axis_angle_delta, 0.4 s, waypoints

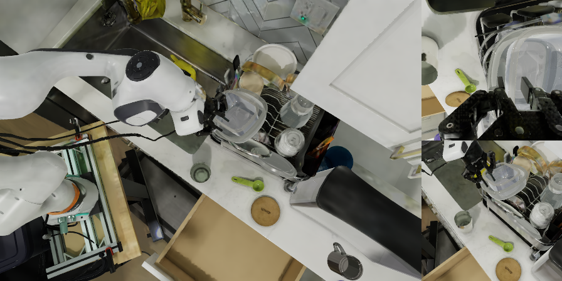R 581 2 427, 42 -23 -88, 80 55 24, 31. Camera 473 -203 1171, 8 22 -97, 94 -34 0

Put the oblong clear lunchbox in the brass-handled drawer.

position: 0.4 0.0 -0.8; rotation: 0.76 -0.55 0.33 1.3; gripper: 3.1
